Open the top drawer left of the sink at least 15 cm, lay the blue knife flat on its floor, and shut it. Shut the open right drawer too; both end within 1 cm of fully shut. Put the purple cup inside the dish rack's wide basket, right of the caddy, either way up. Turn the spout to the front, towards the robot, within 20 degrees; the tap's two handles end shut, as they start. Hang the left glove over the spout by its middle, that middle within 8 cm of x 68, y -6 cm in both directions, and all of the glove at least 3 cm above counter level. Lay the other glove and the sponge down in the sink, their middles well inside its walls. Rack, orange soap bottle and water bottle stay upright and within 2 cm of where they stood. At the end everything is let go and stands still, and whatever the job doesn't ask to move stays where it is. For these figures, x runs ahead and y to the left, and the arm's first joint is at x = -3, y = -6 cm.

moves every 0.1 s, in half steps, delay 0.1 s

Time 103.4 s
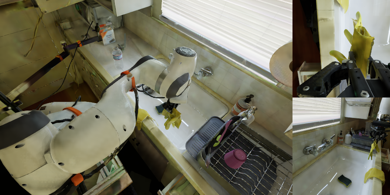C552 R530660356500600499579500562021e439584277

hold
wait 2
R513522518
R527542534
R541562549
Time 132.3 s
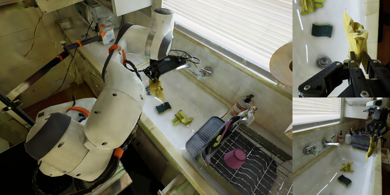C552 R511641393497600505414500450016e458589284

R633458566497572508490e596500605
R640460567491578509490e595498621
R643464568486584509490e587494638
R642466570484588508490e578492651
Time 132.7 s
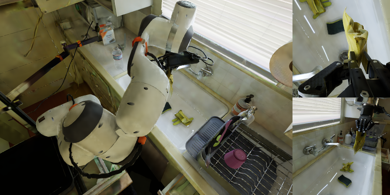C552 R528638404494599511402496481016e472592296

R634468569480590505490e564488660
R627466564479592503490e550486662
R616462558478590500490e535484663
R604456552477588498490e520482659
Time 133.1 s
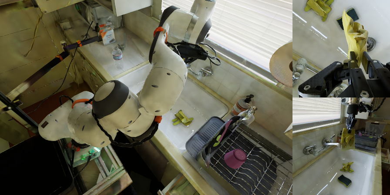C552 R546637417493599510403491524016e483594315

R591452543478584495490e508482653
R576448535480578494490e499484642
R563446526481570493490e491484626
R549448515483560492490e486486606
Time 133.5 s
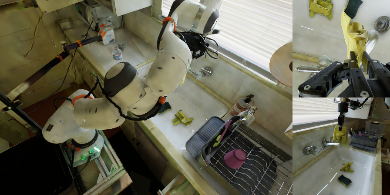C552 R559635428496600506420493559016e487594334

R536452505486550493490e484486587
R524460495487536495490e485488562
R515468484489524496490e488488539
R509474478490516498490
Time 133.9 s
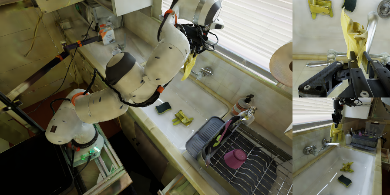C552 R564632433499600505434496575016e486594345

R504480476490510498490
R501482475490508498490
R500484476488506499490
R498484477488506499490
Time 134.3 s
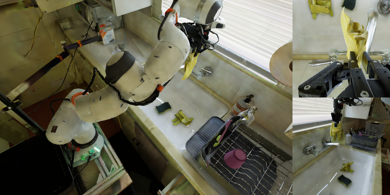C552 R565631432499600505436496577016e486594347

R499486483490504498490
R499488489494504496490
R499494494
R500500496
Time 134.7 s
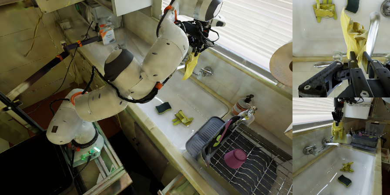C552 R564628430500600500438500579016e485593348

R501506497
R502508499
R500506500
R499504503
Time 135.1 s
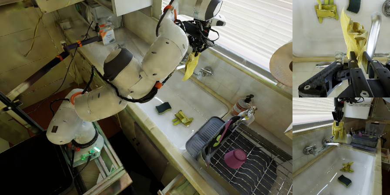C552 R565628429500600500439501579016e485592348

R499504503
R499504503
R499504503
hold
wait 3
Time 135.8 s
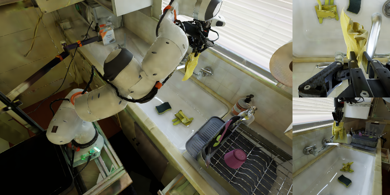C552 R564629429500600499439501579016e485592348

hold
R500498504
R501498506
R500498504
hold
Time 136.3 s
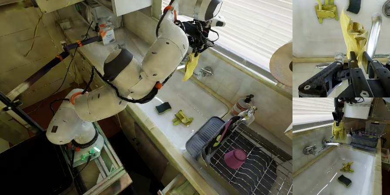C552 R564629429500600499439501579016e485592348

hold
hold
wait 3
R486502527
R471502551
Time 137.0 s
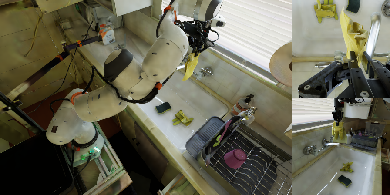C552 R564629430500600500438500579016e485593348

R462504569
R451502579
R448502578
R449500575
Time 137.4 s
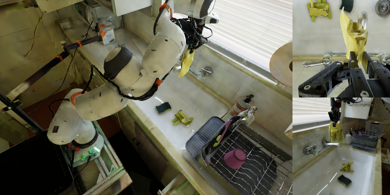C552 R558629439500600501438500578016e484593352

R448500573
R448500573
R448502573
R477522540
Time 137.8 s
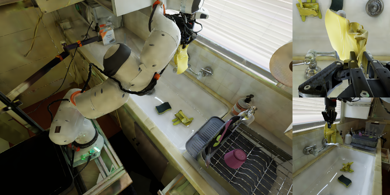C552 R549629450500600501438499578016e483593356

R504544505
R528564476
R539576457
R540574450
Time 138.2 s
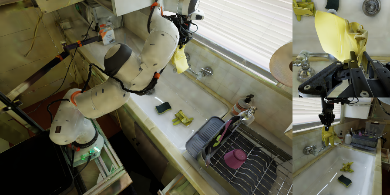C552 R548634453500600501438499578016e483594356

R535564452
R525544464
R517536474
R510532480
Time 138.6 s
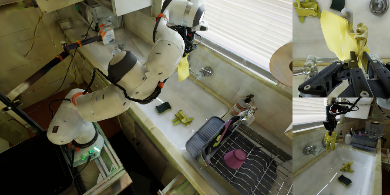C552 R554643446499600501439499580016e487596349

R508530485
R506530488
R505528491
R504526494
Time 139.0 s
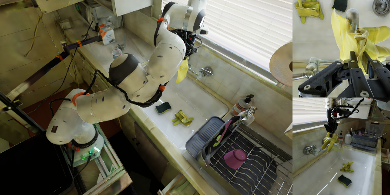C552 R555647445500600501439499579016e488597347

R505526496
R505524496
R505522496
R505520496
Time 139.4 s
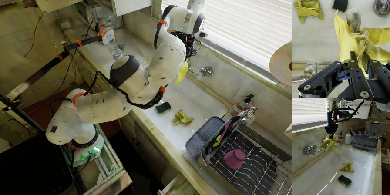C552 R554650444500600501438499579016e488598346

R505516496
R506512495
R506510495
R506510495
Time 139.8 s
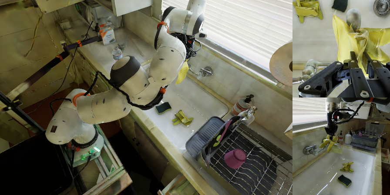C552 R554651445500600501438499578016e489598345

R506510495
R508510494
R508508494
R506508495
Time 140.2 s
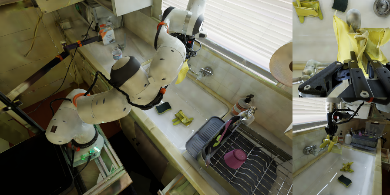C552 R554651445500600501438499578016e489598345

R506508495
R506506495
R508506494
R508506494
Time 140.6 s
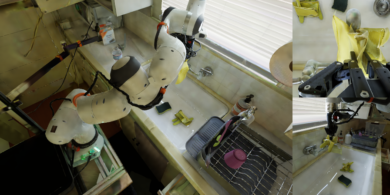C552 R554651445500600501438499578016e489598345

R508506494
R508506494
R508506494
R508506494
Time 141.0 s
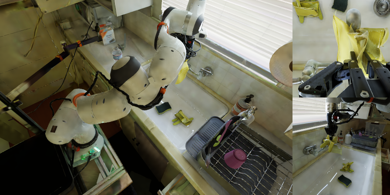C552 R554651445500600501438499579016e489598345

R508506494
R508506494
R508506494
R508506494497500499537
R508506494497500499537
R508506494497500499537
R502498499498500501528
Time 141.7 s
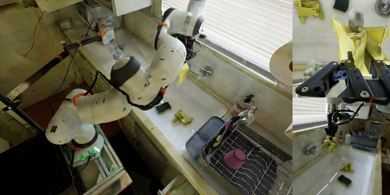C552 R555653444500600500439500579030e489599345

R495490504500498500519
R494486507500498500510
R494486505
R497488504
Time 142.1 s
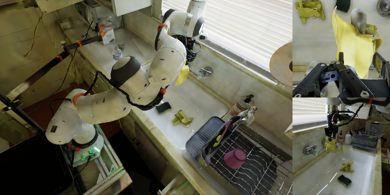C552 R555653444500600500439500579053e489599345

R498490501
R497494499
R496498497
R496500497
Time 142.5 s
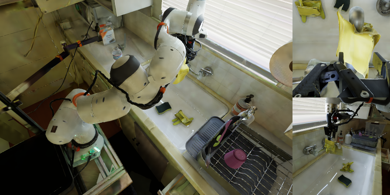C552 R556652444501600500439501579053e488598346

R496500495
R496500495
R493456494
R492410493
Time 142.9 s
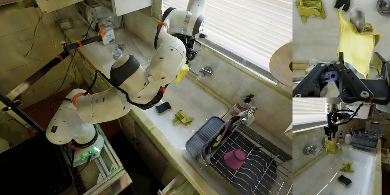C552 R556652444501600500438501579053e488598346

R476392472
R461392450
R457422441
R462456438
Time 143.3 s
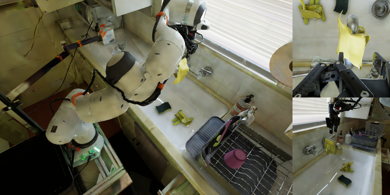C552 R552637441500600501438499579053e486594345

R467486445
R472502454
R474506464
R477504471
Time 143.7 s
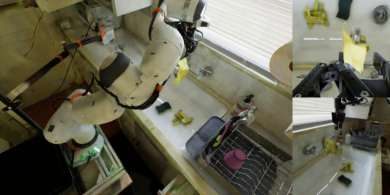C552 R548632434499600500437499578053e484589338

R482504480
R483500482
R483500482
R485500483
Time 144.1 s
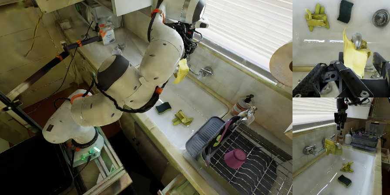C552 R546632432499600500436499577053e483589335

R486498484501506497500
R488500484501506497500
R490500487501506497500
R491502491501506497500
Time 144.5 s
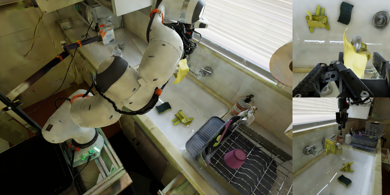C552 R545631430499600500436499577053e483588333

R493502494501506497500
R494502496501506497500
R495502498501506497500
R496500497501506497500
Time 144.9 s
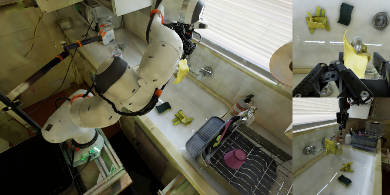C552 R544631429498600499437499577053e482588332

hold
hold
hold
hold
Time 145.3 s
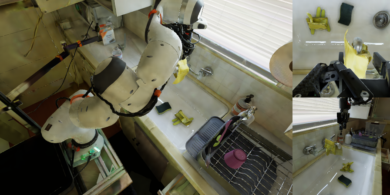C552 R544631429500600500438500579053e482587330

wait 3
R502500499e499500498
R506502488502498499500e495496489
R507504472503496501500e490490474
R510510451504494500500e479482455
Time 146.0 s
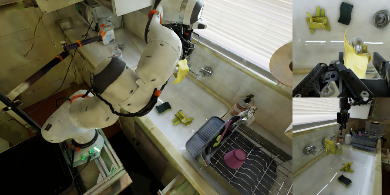C552 R544631429500600501439499579053e481587329

R513516430504492500500e466472438
R513522410504490500500e454464427
R510532394503488501500e442458419
R505544380503490501500e428452417
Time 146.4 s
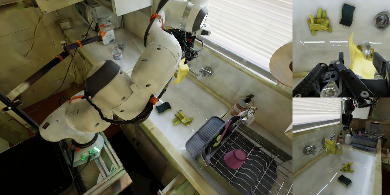C552 R546633419498600505438495578053e477584321

R499558368504490503500e415448418
R492574358504494505500e402444424
R485586348504498505500e391442434
R478600340505502506500e385440448
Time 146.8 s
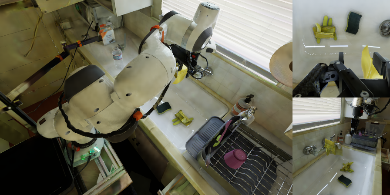C552 R547641400494599509438489577053e467579308

R471608335505506506500e384440464
R461616333506510508500e385442481
R454620333506514508500e389444499
R447620337505518506500e398448513
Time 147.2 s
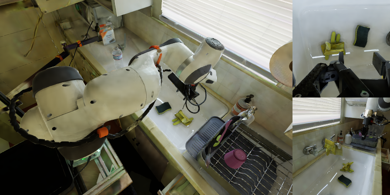C552 R543657375488598516445480581053e451572299

R440618345505520506500e408452526
R435612354504522505500e421456533
R432604366504522505500e433460541
R433594381504520503500e446466541
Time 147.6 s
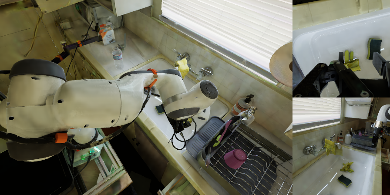C552 R533675350485596524459472587053e437567299

R436580402503518501500e458472542
R445566422502514499500e469476537
R458548444501508497500e480482532
R475528470498502496500e490486525
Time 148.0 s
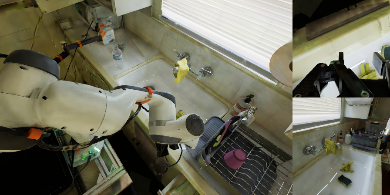C552 R523688332486595529474468591053e430563302

R492510493498496496500e498492519
R503498507498492496500
R511492515499488494500
R514490516499488494500
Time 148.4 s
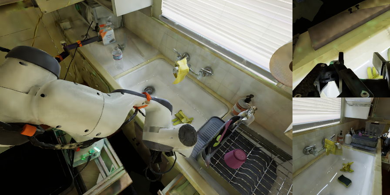C552 R519692328487595529479468592053e429562304

R512490516499488494500
R513488518500488496500
R509490515500490496500
R509492509501492497500
